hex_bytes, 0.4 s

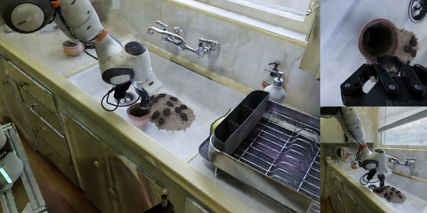R -57 787 984, 8 95 31, 6 -32 95, 33. Camera 918, 0 63 78, 100 0 0

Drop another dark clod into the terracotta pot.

8B87E8804800800800FEF
